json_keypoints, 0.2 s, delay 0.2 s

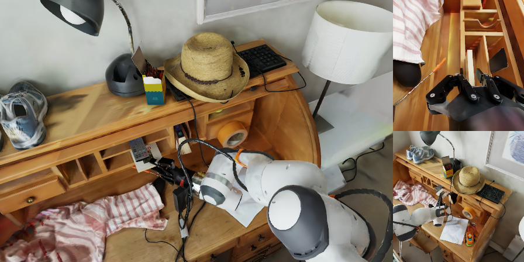R 721 65 165, 72 70 -1, 1 0 100, 40. Camera 117 89 993, 64 -21 -74, -32 -95 -1
{"arm": {"points": [634.7, -19.0, 165.8, 720.2, 64.8, 134.6, 721.1, 64.6, 195.1]}}

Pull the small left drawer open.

{"arm": {"points": [582.0, -22.8, 211.5, 653.0, 57.6, 149.7, 663.2, 70.5, 207.5]}}
